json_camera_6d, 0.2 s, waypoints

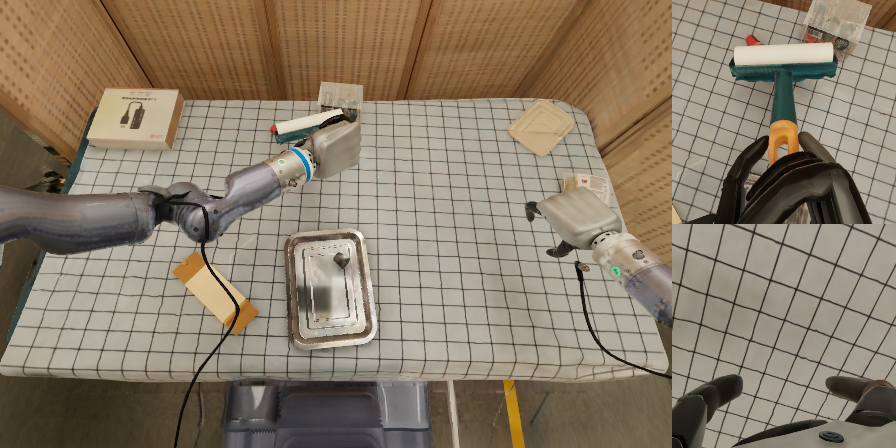R 390 20 630, -2 39 92, -30 -88 37, 59, tips -5 88 127, -15 135 142, -25 79 102, -36 78 79, -53 79 71. L -19 -157 646, -15 2 99, 96 -23 15, 28, tips 33 93 114, 60 117 133, 54 77 86, 61 79 67, 72 81 52. Camera 732, 2 -40 -92
{"right": {"position": [0.390, 0.020, 0.630], "rotation": [-0.953, 0.270, -0.136, -0.302, -0.881, 0.365], "gripper": 0.059, "thumb": [-0.005, 0.088, 0.127], "index": [-0.015, 0.135, 0.142], "middle": [-0.025, 0.079, 0.102], "ring": [-0.036, 0.078, 0.079], "little": [-0.053, 0.079, 0.071]}, "left": {"position": [-0.019, -0.157, 0.646], "rotation": [-0.235, -0.972, -0.015, 0.960, -0.235, 0.153], "gripper": 0.028, "thumb": [0.033, 0.093, 0.114], "index": [0.060, 0.117, 0.133], "middle": [0.054, 0.077, 0.086], "ring": [0.061, 0.079, 0.067], "little": [0.072, 0.081, 0.052]}}

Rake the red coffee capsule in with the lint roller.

{"right": {"position": [0.390, 0.020, 0.630], "rotation": [-0.953, 0.270, -0.135, -0.301, -0.881, 0.366], "gripper": 0.065, "thumb": [-0.005, 0.088, 0.127], "index": [-0.015, 0.134, 0.142], "middle": [-0.025, 0.079, 0.102], "ring": [-0.036, 0.078, 0.079], "little": [-0.053, 0.079, 0.071]}, "left": {"position": [-0.019, -0.157, 0.646], "rotation": [-0.235, -0.972, -0.015, 0.960, -0.235, 0.153], "gripper": 0.019, "thumb": [0.033, 0.092, 0.114], "index": [0.060, 0.117, 0.133], "middle": [0.054, 0.077, 0.086], "ring": [0.061, 0.079, 0.067], "little": [0.072, 0.081, 0.052]}}
